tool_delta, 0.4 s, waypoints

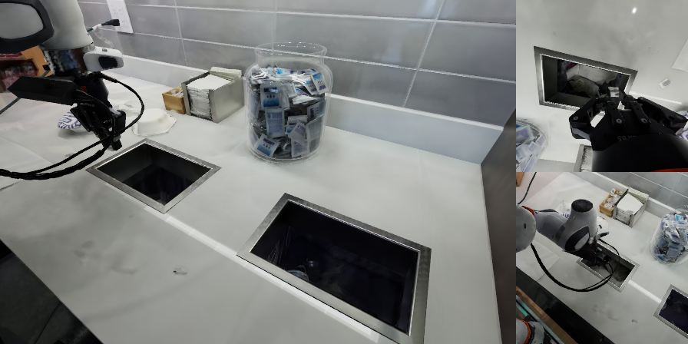R -355 312 523, 2 100 1, -94 1 33, 26. Camera 381, -1 61 79, 100 1 0

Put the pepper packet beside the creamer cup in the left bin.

R496490505499502496474
